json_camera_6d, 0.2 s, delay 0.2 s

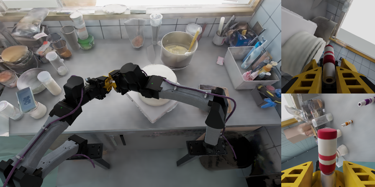R -135 -67 743, -74 -20 64, 21 84 50, 37. L -149 -58 733, 61 -50 62, -16 -84 -51, 15. Camera 882, 0 -52 -85
{"right": {"position": [-0.135, -0.067, 0.743], "rotation": [0.638, -0.504, 0.582, 0.209, 0.841, 0.500], "gripper": 0.037}, "left": {"position": [-0.149, -0.058, 0.733], "rotation": [-0.776, -0.210, 0.594, -0.165, -0.842, -0.513], "gripper": 0.015}}

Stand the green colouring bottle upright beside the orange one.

{"right": {"position": [-0.084, -0.064, 0.742], "rotation": [0.719, -0.519, 0.462, 0.280, 0.825, 0.491], "gripper": 0.038}, "left": {"position": [-0.186, -0.053, 0.746], "rotation": [-0.817, -0.214, 0.536, -0.073, -0.883, -0.464], "gripper": 0.000}}
